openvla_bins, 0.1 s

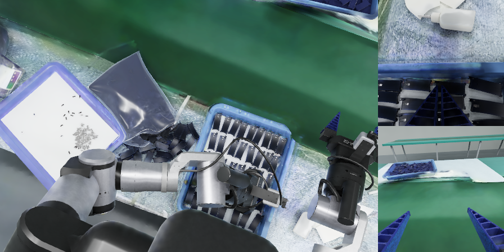R 453 -9 1050, 37 -81 45, 92 38 -8, 103. L 211 202 1125, 60 29 74, -32 94 -11, 8. Camera 1155, 0 -24 -97

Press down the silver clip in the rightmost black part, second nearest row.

128 128 128 128 128 128 255 128 128 128 128 128 128 10
